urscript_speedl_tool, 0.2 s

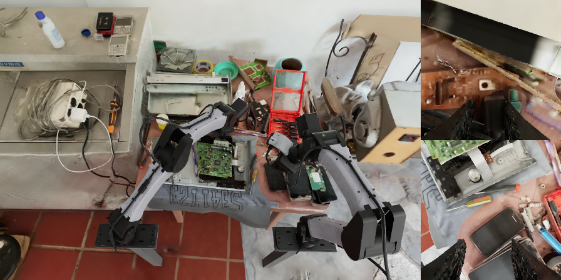R 245 812 420, -35 91 22, 54 0 84, 48. L 38 948 642, -17 90 40, 95 3 32, 32. Camera 964, 1 85 53, 100 -1 0

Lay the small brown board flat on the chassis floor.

speedl(in_tool([0.000, 0.000, 0.000, 0.00, 0.00, 0.00]), a=5) # right
rq_move(123) # right
speedl(in_tool([0.000, 0.000, 0.000, -0.01, -0.01, 0.00]), a=5) # left
rq_move(182) # left
